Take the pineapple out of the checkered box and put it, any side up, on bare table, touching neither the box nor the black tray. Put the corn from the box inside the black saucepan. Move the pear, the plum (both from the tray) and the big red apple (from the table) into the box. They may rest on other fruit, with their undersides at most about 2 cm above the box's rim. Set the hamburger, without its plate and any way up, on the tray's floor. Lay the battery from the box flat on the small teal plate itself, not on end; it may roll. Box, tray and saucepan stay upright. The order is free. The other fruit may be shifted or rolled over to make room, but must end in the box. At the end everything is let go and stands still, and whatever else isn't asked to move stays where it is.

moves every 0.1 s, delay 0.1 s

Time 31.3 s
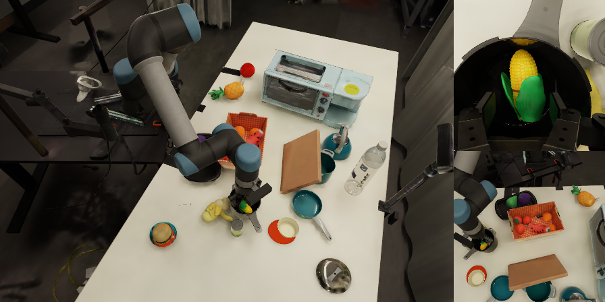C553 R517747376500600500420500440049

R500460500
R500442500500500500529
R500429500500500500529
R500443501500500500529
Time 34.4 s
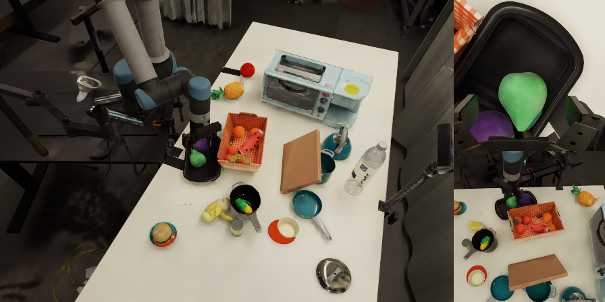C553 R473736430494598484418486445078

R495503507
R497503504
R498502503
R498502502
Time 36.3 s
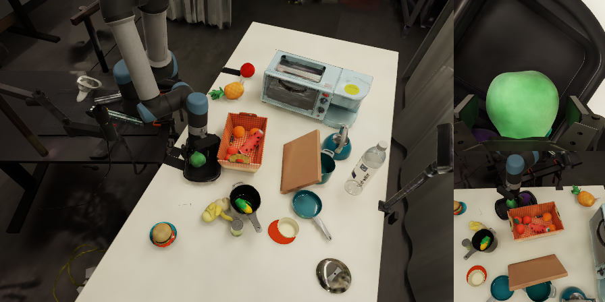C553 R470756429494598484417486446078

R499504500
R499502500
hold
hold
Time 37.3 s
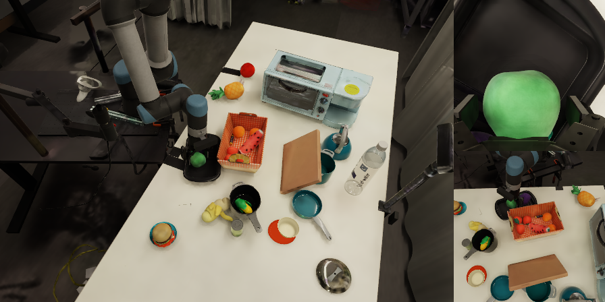C553 R470757430494599484417486446078

hold
R500499500500500500460
R500499500500500500460
R502481503500500500460
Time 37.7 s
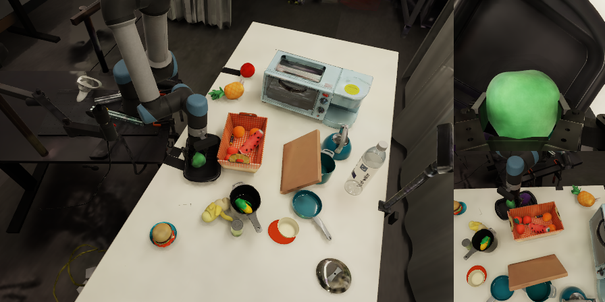C553 R470757429494599484417486446054

R503463506500500500460
R510447508500499500490
R516436508500497500490
R528434507500494499490
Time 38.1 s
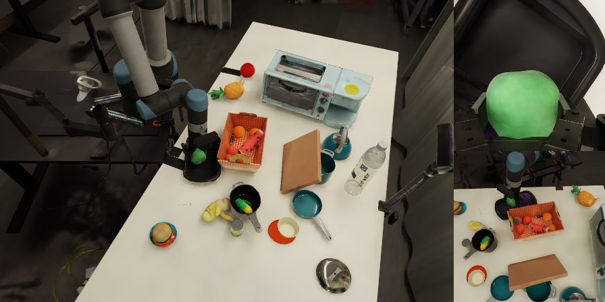C553 R471748431494599484417486446054

R537434505500490498490
R545436504500488497490
R549437503500486496490
R539453502500489497490
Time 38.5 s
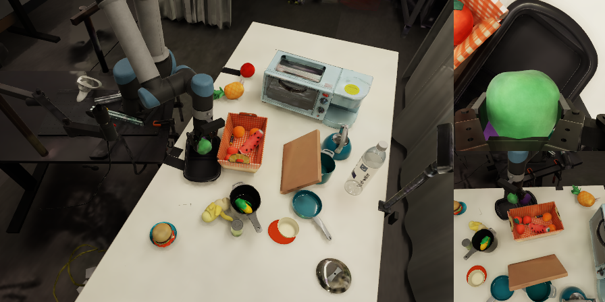C553 R480733432497599484421487439054

R528467502500493498490
R517481501500496498490
R509490500
R505495499
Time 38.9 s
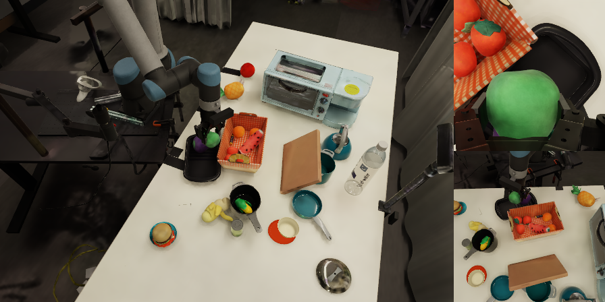C553 R486725433499599483425488435054

R503497499
R502498499
hold
hold
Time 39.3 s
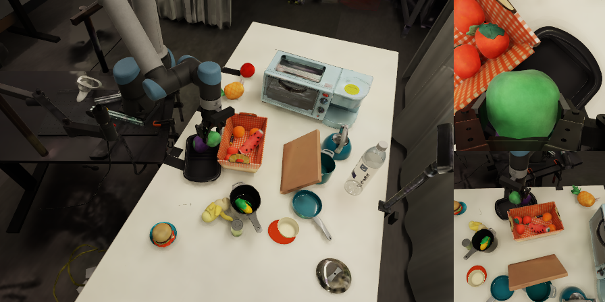C553 R487724433500599483425489435054

hold
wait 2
R522502498500497500490
R574508498500491498490
R626518506500485497490
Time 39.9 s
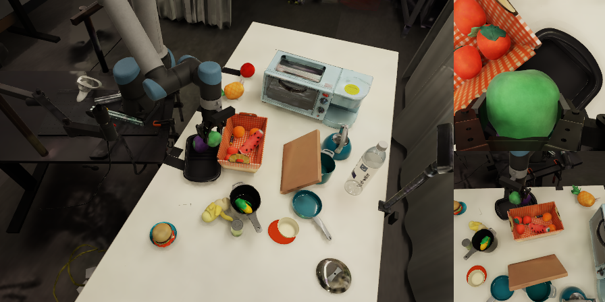C553 R490724433501599483426489434054

R616518507500487497490
R615522514500487497490
R579517513500491498490
R551513511500494499490
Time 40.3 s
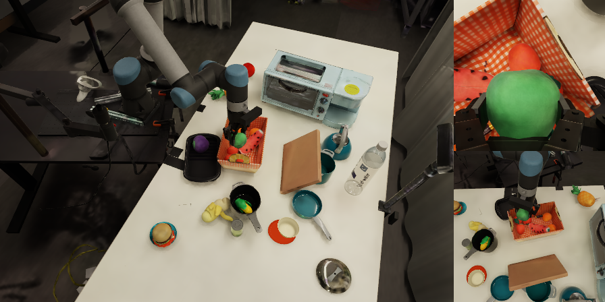C553 R518728434505599484434491426054

R529508507500497499490
R514505504
R507504502
R503503501
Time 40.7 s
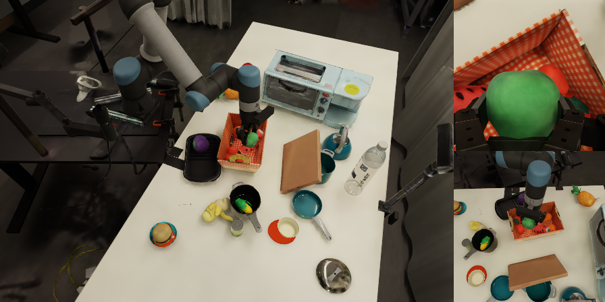C553 R525730436506598484436492424054

R501502501
hold
hold
hold
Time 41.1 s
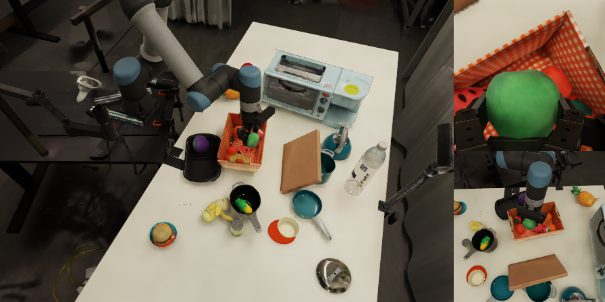C553 R525730436507598484436492424054

hold
R501519496
R504555489
R504573487
R503566489
R500548492
R499528496
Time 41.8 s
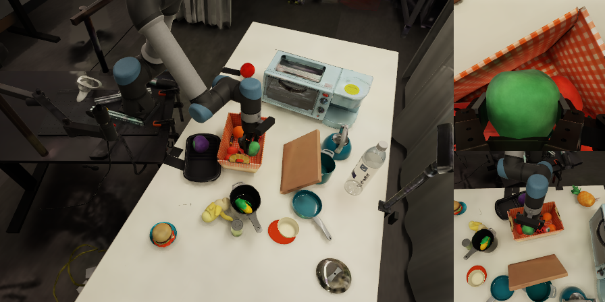C553 R527745433507598484436492424054

R498515498
R498507499
R497504499
R498502500
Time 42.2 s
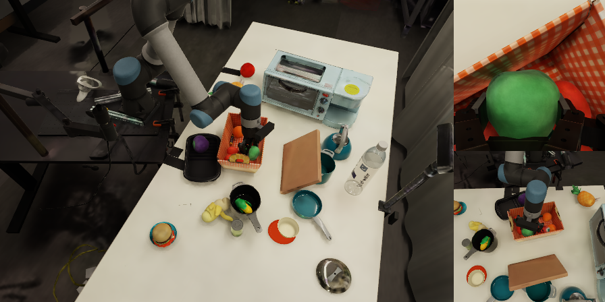C553 R527748433507598484436492424054

R498501500
hold
hold
hold
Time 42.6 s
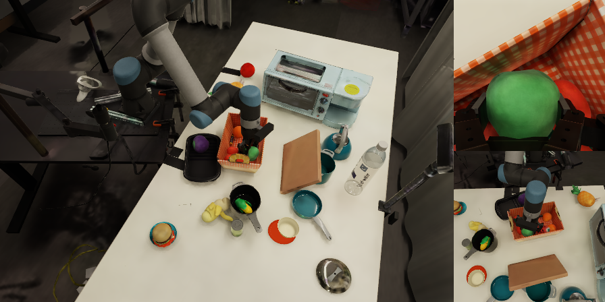C553 R526749433506598484436492424054

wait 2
R500499500500500500518
R501499500500500500518
R501499500500500500518
R501498500500500500518
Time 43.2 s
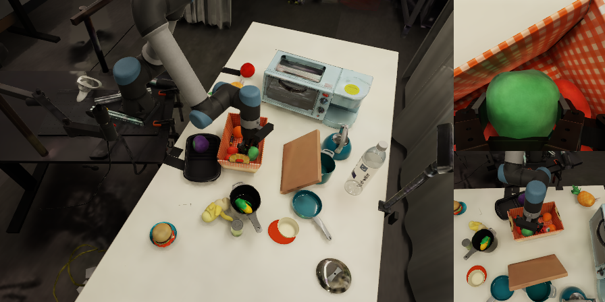C553 R526749433506599484436492424057

R500478503500500500515
R499458506
R496439506
R493427505499501499500
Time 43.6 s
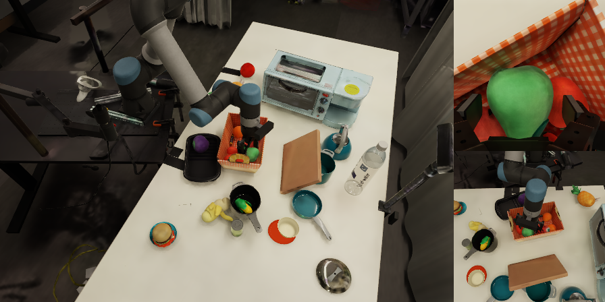C553 R526743434506599484436492424072

R485424495496507497513
R478424485493513495513
R480443484494513495513
R484461486495510497513
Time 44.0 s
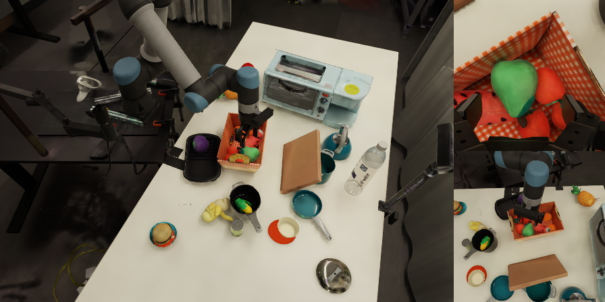C553 R522726433507598481431491428082

R490479491497506498500
R494490495498503499500
R497496498
R498499499
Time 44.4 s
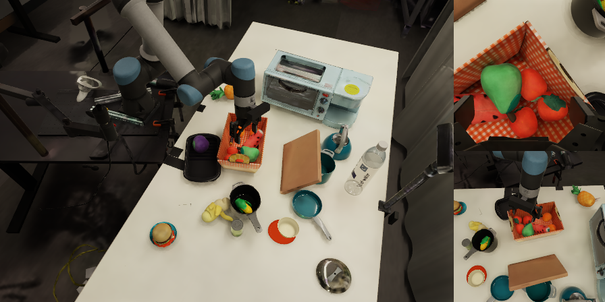C553 R520720431508597478427491432085

hold
hold
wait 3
R497502492500501500500
R488506471500505498500
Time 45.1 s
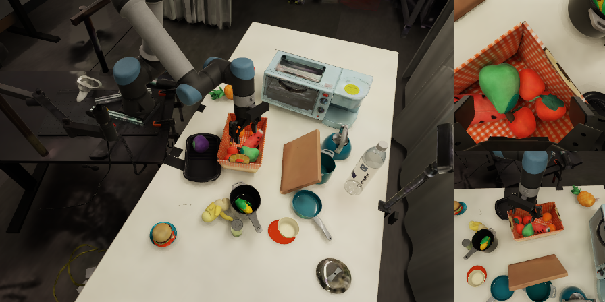C553 R520720430508597477427490432085

R471512440498510495500
R449519406496516492500
R423525376494522490500
R432521396495519492500
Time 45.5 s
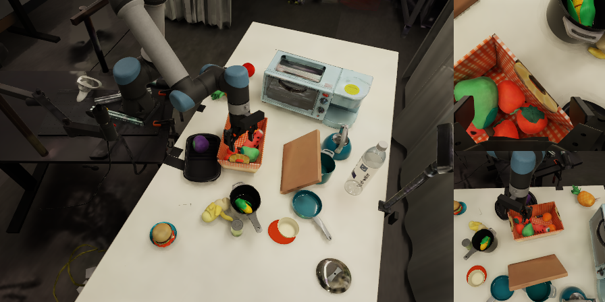C553 R512723414510596474420493440085

R410523385493522491500
R430518417495516494500
R407520406492519493500
R427516431494514495500
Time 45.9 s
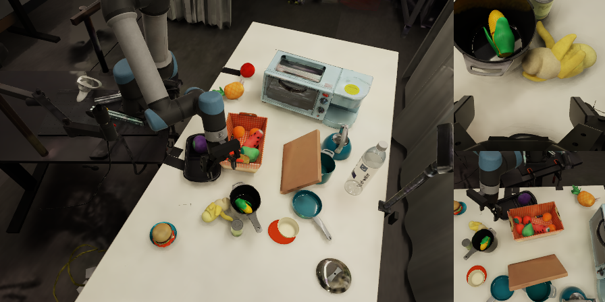C553 R493727388512594467411495454085

R402517421492518494500
R383518419490520494500
R403515436492517495500
R394514440491518496500
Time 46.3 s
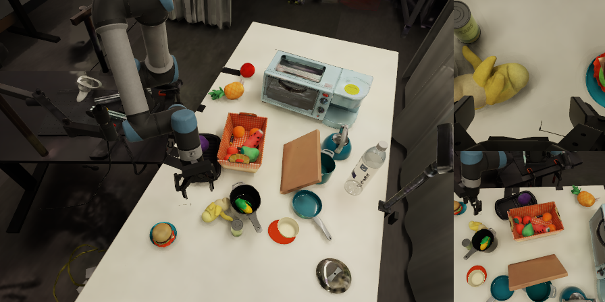C553 R469731369511590458405497469085

R401512451492516497500
R416510462493513497500
R440508475496509498500
R463506486498505499500
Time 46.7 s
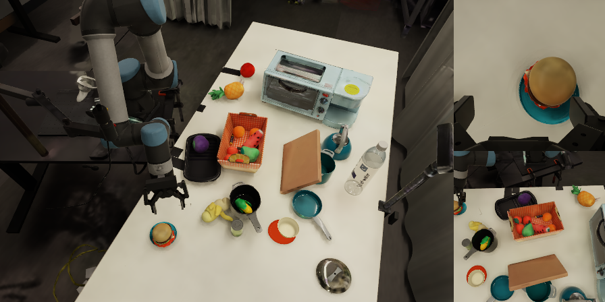C553 R447733357508587451402498481085

R481504493
R492503497
R497503499
R499503500
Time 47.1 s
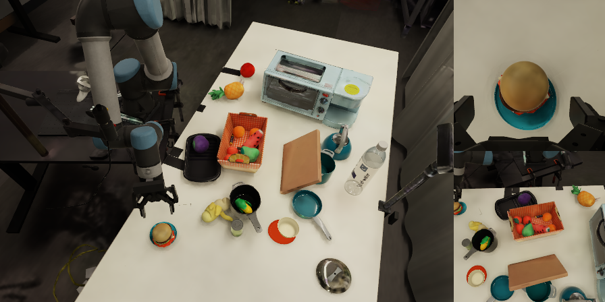C553 R443734356507587450401498483085

R500502500
hold
hold
hold
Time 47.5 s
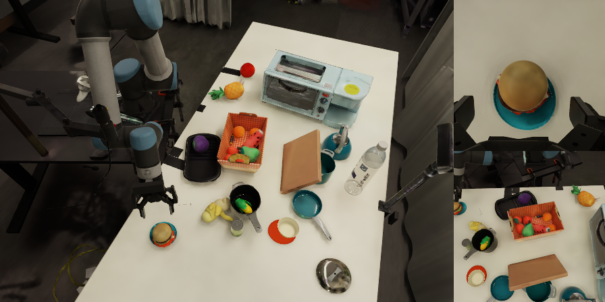C553 R443734356507587451401498483085

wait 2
R501510494
R503533480
R504557469
R504563466
R504551473
